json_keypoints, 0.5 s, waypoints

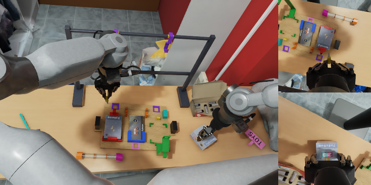R 286 -227 43, -1 0 -100, -40 92 1, 69. L 461 192 148, 2 2 -100, -11 99 2, 12. Camera 15 232 873, 53 -20 -83, -16 -98 14
{"right": {"points": [287.4, -227.6, 163.3, 304.3, -267.6, 43.0, 268.7, -186.5, 43.6]}, "left": {"points": [458.7, 189.0, 268.0, 458.9, 207.8, 148.4, 462.3, 176.0, 147.7]}}

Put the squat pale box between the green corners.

{"right": {"points": [289.0, -228.5, 181.9, 305.3, -266.1, 61.8, 272.1, -191.1, 61.9]}, "left": {"points": [458.8, 189.1, 268.0, 459.6, 202.1, 148.2, 461.8, 181.9, 147.8]}}
